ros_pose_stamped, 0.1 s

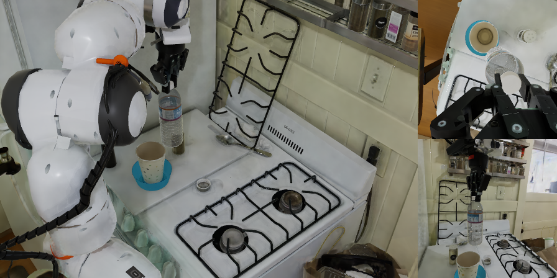R 455 276 368, -4 6 -100, 98 18 -3, 27. Camera -265 -505 1084, 57 51 -65, 67 -75 0
pose: {position: {x: 0.4552, y: 0.2760, z: 0.3684}, orientation: {x: -0.641, y: -0.767, z: -0.011, w: 0.035}}
gripper: {position: 0.0274}

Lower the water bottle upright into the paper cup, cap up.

pose: {position: {x: 0.4311, y: 0.2946, z: 0.3666}, orientation: {x: -0.641, y: -0.766, z: -0.027, w: 0.033}}
gripper: {position: 0.0148}
